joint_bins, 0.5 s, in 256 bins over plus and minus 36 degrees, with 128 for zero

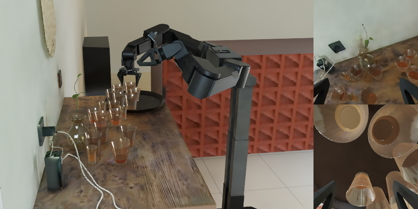R joints -106 44 113 -88 -95 31 74, 465 -225 126, 2 5 -100, 95 -30 0, 81. L joints 104 -54 -82 135 48 61 -82, 424 225 358, 93 1 -36, -11 -95 -30, 99. Camera 506 1788 737, -9 -94 -34, -100 10 0

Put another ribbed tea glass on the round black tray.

133 72 126 154 96 27 111 212 128 128 128 128 128 128 128 253
